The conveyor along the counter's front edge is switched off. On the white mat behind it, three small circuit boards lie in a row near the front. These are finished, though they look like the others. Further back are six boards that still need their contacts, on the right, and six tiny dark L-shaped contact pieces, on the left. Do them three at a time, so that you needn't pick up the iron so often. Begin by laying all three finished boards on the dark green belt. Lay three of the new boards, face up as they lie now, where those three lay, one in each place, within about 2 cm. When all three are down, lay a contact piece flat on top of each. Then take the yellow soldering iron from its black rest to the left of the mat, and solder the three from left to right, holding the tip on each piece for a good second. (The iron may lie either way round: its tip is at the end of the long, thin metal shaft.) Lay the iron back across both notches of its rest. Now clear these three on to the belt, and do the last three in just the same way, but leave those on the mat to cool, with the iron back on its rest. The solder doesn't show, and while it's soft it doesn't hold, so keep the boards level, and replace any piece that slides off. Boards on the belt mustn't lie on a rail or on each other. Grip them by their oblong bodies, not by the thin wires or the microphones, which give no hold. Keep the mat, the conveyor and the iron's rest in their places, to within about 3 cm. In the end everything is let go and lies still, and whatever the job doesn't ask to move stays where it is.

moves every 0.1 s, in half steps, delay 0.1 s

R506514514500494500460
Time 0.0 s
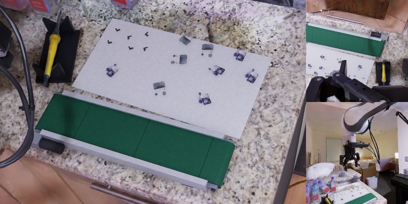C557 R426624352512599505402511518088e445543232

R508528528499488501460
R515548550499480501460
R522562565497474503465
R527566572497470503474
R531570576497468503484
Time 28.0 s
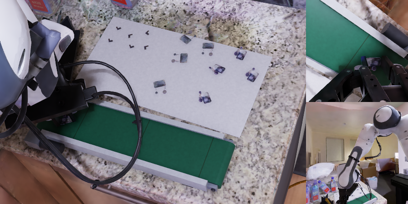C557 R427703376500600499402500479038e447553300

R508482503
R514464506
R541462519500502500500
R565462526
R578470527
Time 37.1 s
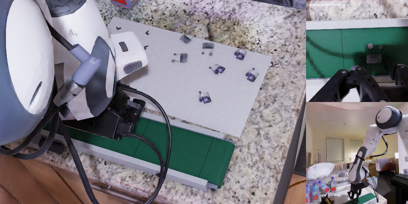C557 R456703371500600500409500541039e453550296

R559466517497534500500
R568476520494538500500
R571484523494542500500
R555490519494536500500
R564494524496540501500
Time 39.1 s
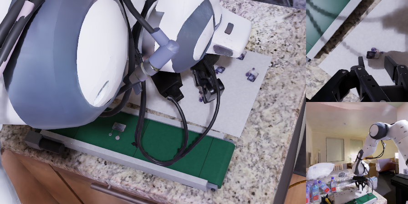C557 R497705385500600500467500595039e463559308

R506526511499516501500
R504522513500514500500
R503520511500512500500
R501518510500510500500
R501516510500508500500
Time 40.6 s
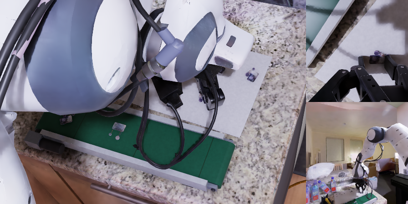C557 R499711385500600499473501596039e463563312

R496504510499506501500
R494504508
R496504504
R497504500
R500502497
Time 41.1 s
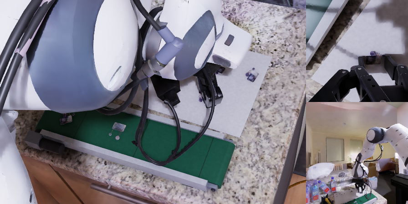C557 R498712387500600500476500597039e463563313

R500502494
R500502494
R500502494
R500502494
R500502494
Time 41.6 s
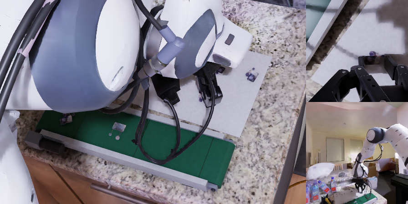C557 R498712387500600499476501597039e463564313

R500502494
R500502494
R500502494
R500500494500500500461
R500498494500500500461
R500498494500500500465
R501498493500500500475
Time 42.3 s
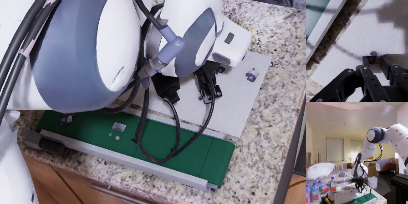C557 R498711387500600499475501597021e464564313

R503500492500500500479
R503500492500500500479
R503480492500494500479
R503460492500490500490
R494430480500474500490
R487402473503462500490
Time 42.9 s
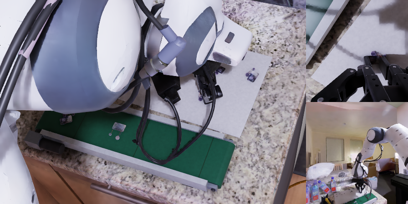C557 R498711386500600498473502596021e464563312

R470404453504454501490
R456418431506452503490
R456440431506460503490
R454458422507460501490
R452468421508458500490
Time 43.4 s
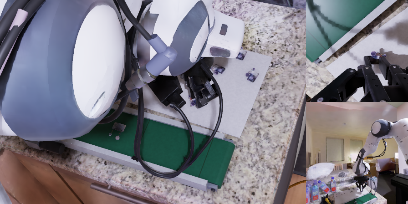C557 R493702377499600495449504586021e462554302

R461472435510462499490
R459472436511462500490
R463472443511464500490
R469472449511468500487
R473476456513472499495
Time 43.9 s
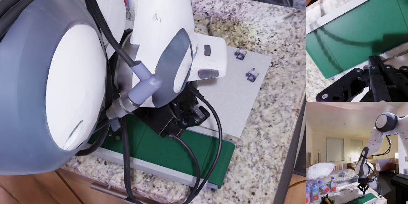C557 R485702364499600494432503573000e461550295

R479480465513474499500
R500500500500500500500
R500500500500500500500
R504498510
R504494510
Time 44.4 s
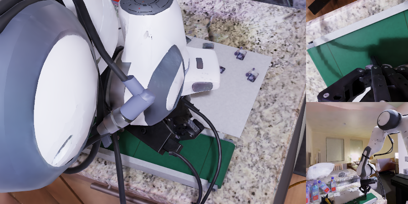C557 R483703359498600493428504569000e460548293

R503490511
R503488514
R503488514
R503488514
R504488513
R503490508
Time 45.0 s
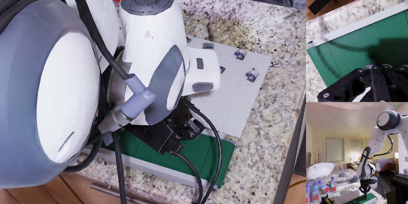C557 R483703360499600493428504569000e460549293

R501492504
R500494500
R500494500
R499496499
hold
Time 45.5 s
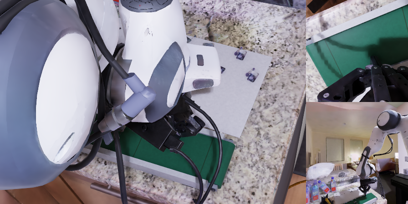C557 R483702361499600494428503569000e460549293

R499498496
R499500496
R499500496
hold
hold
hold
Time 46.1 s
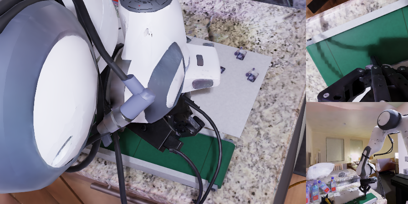C557 R483702361499600494428503569000e460548292

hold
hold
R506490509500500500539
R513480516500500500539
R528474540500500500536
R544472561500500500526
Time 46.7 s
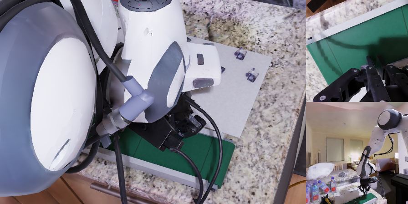C557 R484700362499600496428502569022e460548292

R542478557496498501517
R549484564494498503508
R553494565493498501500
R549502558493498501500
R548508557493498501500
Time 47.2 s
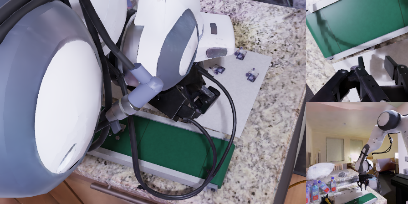C557 R492694373500600498428502570039e461549293

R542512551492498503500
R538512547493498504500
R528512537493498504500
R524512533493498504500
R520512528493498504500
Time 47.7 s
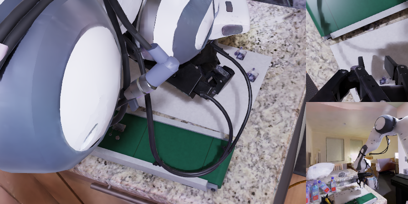C557 R497693380501600497428502570039e463552298

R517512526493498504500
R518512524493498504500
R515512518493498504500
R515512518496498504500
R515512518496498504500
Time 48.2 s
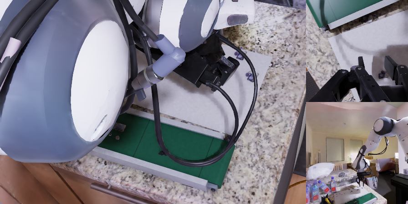C557 R499692383501600497428503569039e464553299

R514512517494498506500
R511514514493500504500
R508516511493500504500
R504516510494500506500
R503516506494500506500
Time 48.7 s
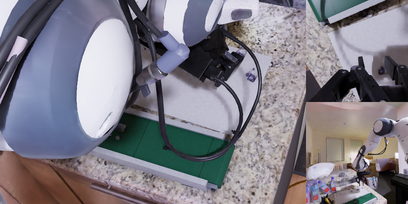C557 R501692385501600497428503569039e464554301

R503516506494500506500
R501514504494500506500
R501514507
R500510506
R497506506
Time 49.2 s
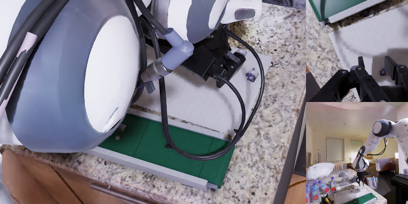C557 R502694385499600494428503569039e465555302

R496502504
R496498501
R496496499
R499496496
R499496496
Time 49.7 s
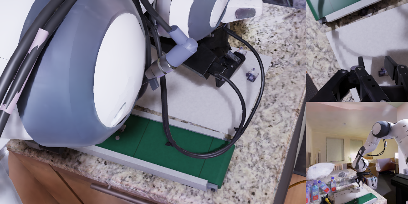C557 R501694386498600494428503569039e466556303

R500496497
R499496496
R499496496
R499496496
R499496496
R489504486504490496500
R477512474507482496500
R463524460513470493500
R455530452517462489500
R455536446518458487500
R458536449518458490500
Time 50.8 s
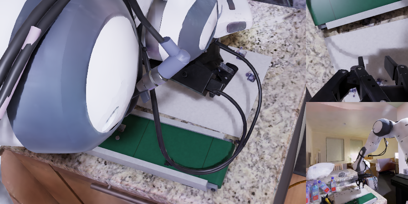C557 R496699381501600500418501557039e465554301

R468526459514466492500
R477524469513472493500
R487520479513476493500
R493520487511480494500
R496516490510484496500
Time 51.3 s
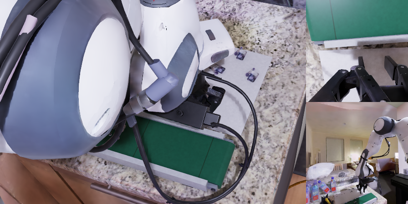C557 R490705374503600506409500542039e464553300

R500516494507488496500
R501518499507492496500
R501520501506496497500
R501520501506496497500
R501522501503496497500
